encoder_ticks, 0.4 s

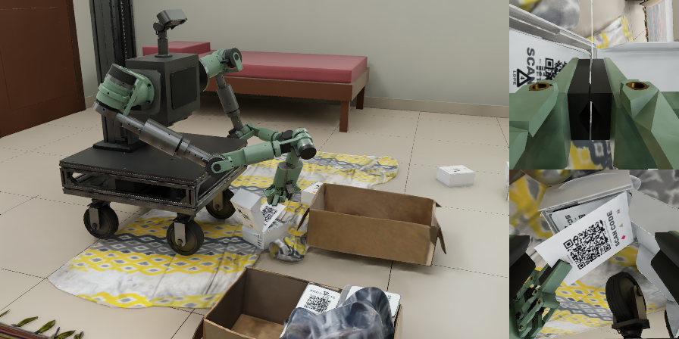R joints 155 -99 -98 -41 39 108 77, 428 0 221, -31 29 -90, -67 -75 -1, 73. L joints 74 86 -74 -81 -76 64 -2, 376 123 147, 1 -88 -47, -22 -47 86, 1. Camera 949 -1670 987, -33 88 -34, 94 35 0
3814,923,930,1584,2492,3274,2930,73,2892,3022,1207,1123,1187,2773,2023,1

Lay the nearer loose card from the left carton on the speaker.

3814,923,930,1584,2492,3274,2930,75,2904,3027,1234,1100,1244,2749,2000,16
